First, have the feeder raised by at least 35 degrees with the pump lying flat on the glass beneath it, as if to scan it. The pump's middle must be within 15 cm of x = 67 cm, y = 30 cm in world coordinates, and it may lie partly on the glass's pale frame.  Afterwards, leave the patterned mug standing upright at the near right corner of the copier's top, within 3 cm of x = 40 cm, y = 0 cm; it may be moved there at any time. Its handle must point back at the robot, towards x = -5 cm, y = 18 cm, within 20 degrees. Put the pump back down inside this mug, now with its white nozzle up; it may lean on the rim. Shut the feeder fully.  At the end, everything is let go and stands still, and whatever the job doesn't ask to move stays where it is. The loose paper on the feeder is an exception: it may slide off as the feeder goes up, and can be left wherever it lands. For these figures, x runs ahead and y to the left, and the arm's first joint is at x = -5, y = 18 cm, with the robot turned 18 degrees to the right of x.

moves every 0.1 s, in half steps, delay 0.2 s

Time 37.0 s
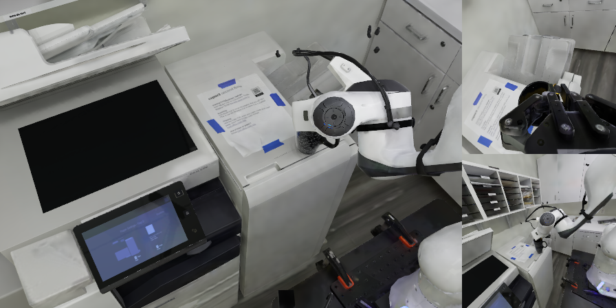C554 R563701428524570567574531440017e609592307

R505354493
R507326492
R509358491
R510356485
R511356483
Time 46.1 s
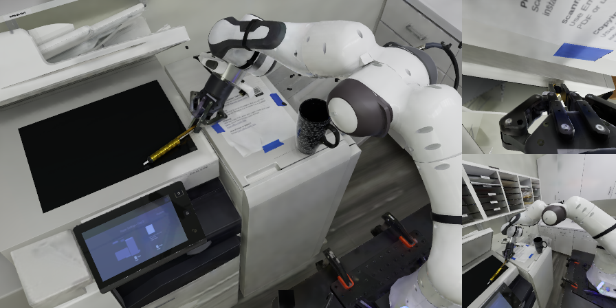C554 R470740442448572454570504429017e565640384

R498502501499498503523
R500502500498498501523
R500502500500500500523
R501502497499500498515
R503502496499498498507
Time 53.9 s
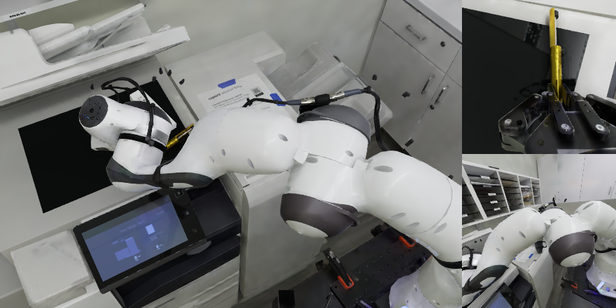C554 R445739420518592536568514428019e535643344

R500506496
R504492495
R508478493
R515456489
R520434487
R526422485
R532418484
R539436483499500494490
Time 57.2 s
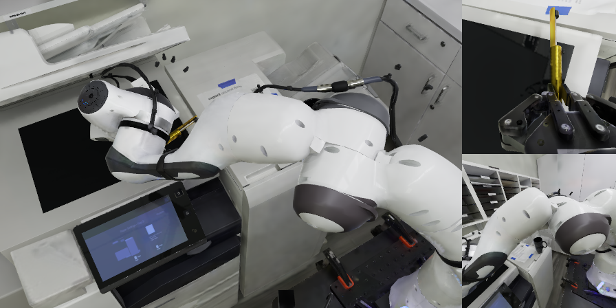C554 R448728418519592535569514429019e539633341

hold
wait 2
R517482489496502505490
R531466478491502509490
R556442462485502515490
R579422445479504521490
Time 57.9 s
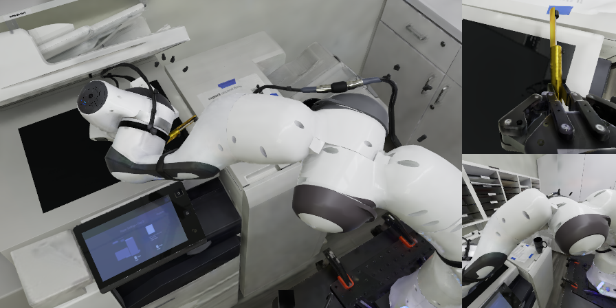C554 R448727418517592536569515429019e541631341

R604404424472504525490
R592424423474502519490
R602420411472502520490
R608420406470502524490
R617414405468502529490
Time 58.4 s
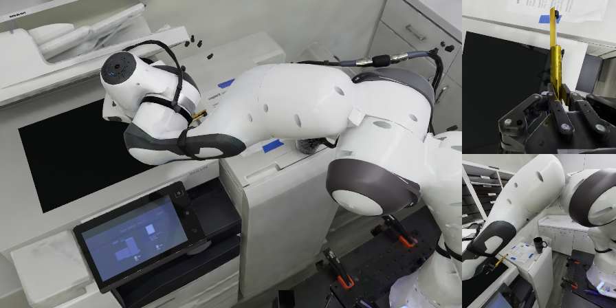C554 R459711414506596527564516425019e555613339

R598434420474500524490
R605430434473500526490
R611428445471500530490
R623422461467500535490
R634412478464500538490
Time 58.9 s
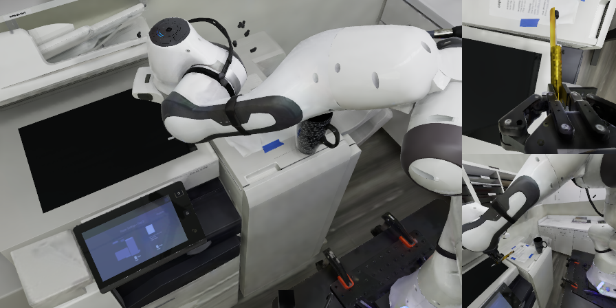C554 R472699408494599514560515422019e574600338

R641408490464502543490
R643408498463502544490
R641412499463502544490
R638414497462500542490
R631414496462500542490
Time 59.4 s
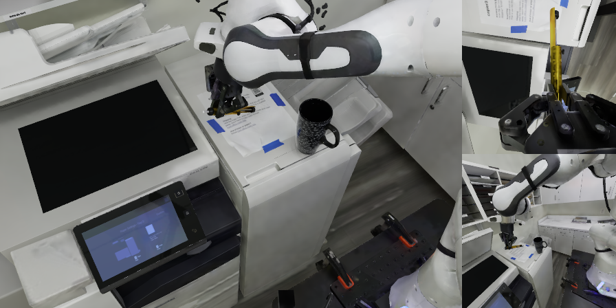C554 R494683414471596496554513416019e597592337

R625412494463500544490
R609424494467498539490
R596438492470498537490
R581448489474498531490
R574460493475498530490
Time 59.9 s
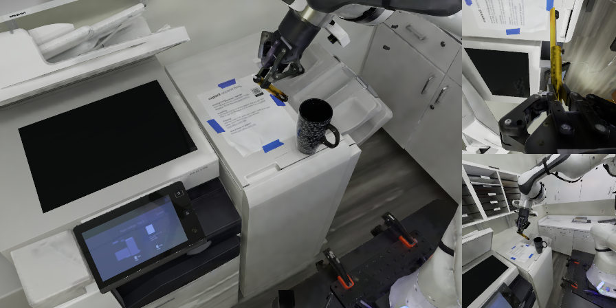C554 R518668421449584479548508413019e614591335

R574466498477496529490
R572468501478496526490
R567472506480496525490
R558476505482498521490
R545484507485496518490
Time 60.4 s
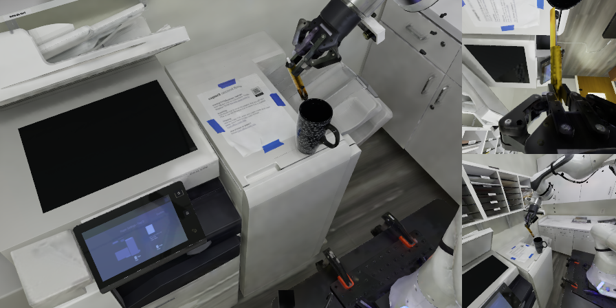C554 R534663424437572470546503411019e620592335

R534490504487496514490
R524494503491496512490
R517496502491496509490
R513494499493496508490
R512492498493494508490
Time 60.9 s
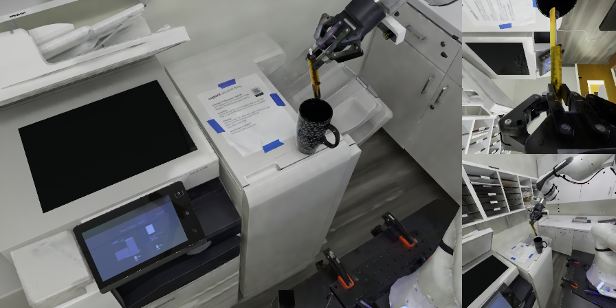C554 R543662427431565467544501410019e621592337

R512492498493494508490
R512492498493496508490
R511494499495496507490
R506492494495496507490
R500492491497496506490
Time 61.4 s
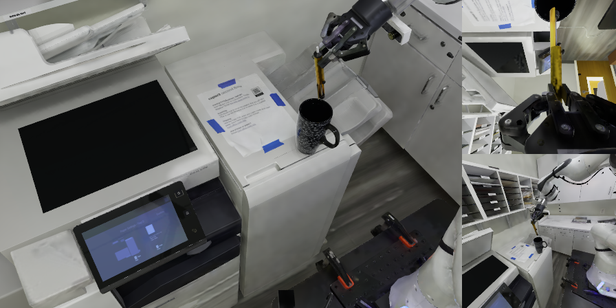C554 R546663428430562466544500410019e619592338

R497492490496496505490
R494490490496494505490
R494490490496494505490
R494490490496496505490
R496494493
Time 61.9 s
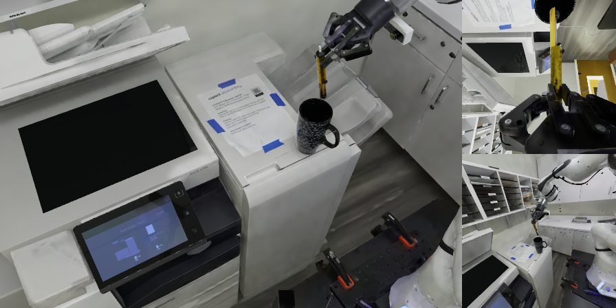C554 R547662428429561464545500411019e618592339

R499496494
R500498496
hold
hold
hold
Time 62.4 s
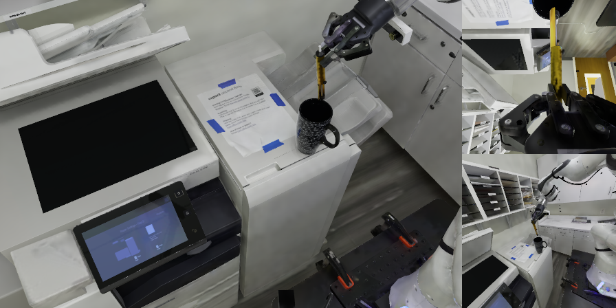C554 R546662427429560463546499411019e616592340

hold
R499522498
R499546498
R499576498
R500598500
R501598502
R504602507
R507604508
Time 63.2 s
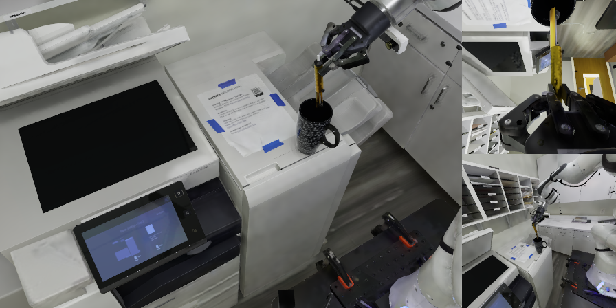C554 R546671427429559461547499412019e612593342

R508598510
R509604509
R509608509
R508594507
R507592505
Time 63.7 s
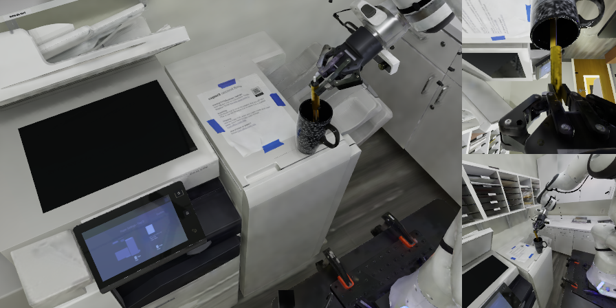C554 R547689428428559462546499411019e601595348

R506590503
R503578501
R502568499
R501544497
R503524496
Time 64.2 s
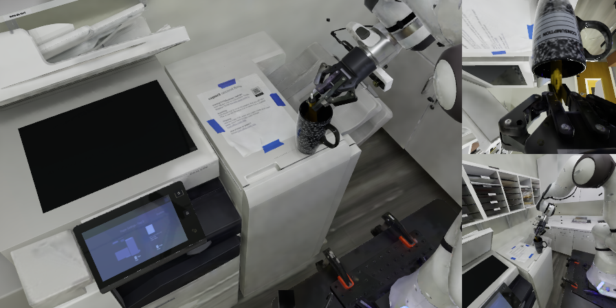C554 R548703429429560463546499411019e592598353

R502508495501500502514
R500500496501500502512
R500498496499500503512
R500498496499500503506
R500498496
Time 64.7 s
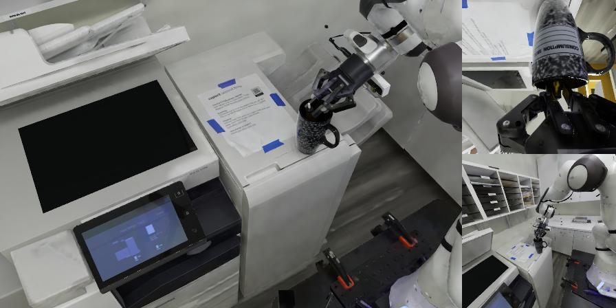C554 R548705429429560463546499411031e589599355

R500498496
R500498496
R500498496
R500498496
R500498496
R500498496
R506486499
R512474505
R521456509
R530442513
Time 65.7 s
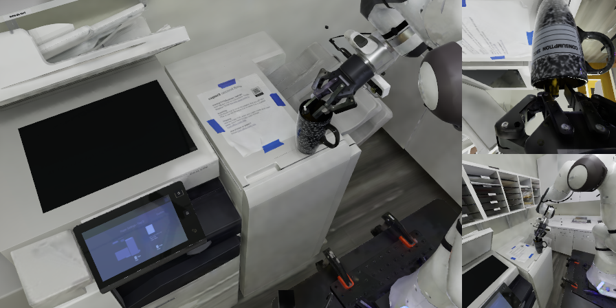C554 R548704429428559463546500411032e591599354

R539432517
R541428521
R538434518499500494500
R534442516498500492500
R524462510495500491500
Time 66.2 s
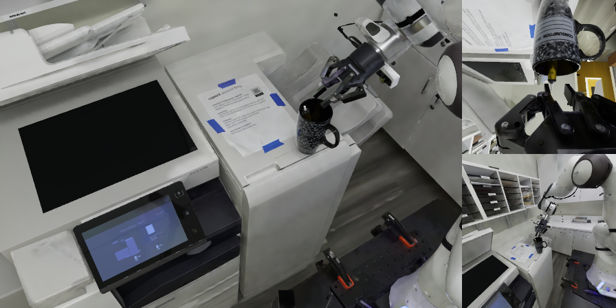C554 R553695431426557464546503411032e595597353

R515478506495500491500
R511492503495500491500
R508498502495500491500
R508498502495500491500
R508498502495500491500
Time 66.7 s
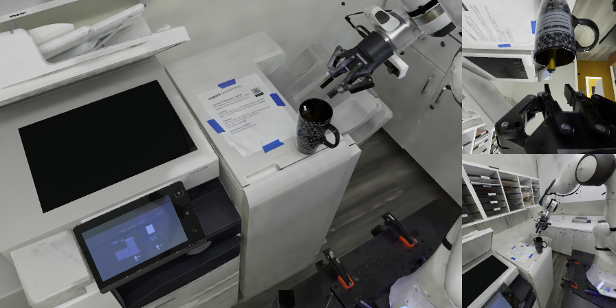C554 R555690432426557464546503411032e598596352

R507498505497500490500
R505500504499500494500
hold
hold
hold
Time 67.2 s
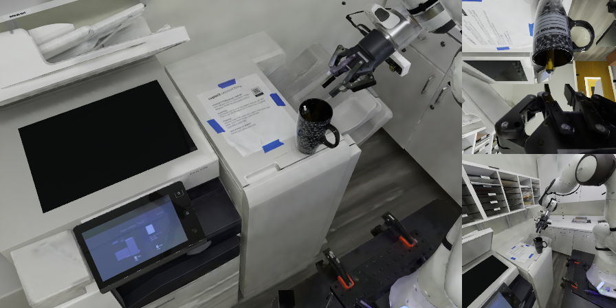C554 R556689432428559463546500411032e598596351

hold
hold
hold
hold
hold
